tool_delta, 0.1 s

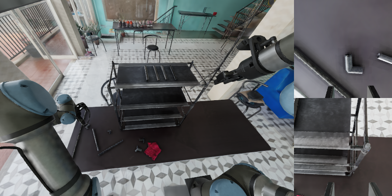R 362 294 371, -7 88 48, 99 0 15, 45. L -510 845 426, -1 100 0, 79 0 -62, 44. Camera 952, 5 76 65, 100 -6 0

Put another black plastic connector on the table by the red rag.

R500500500500500500501 L508500522500500500499
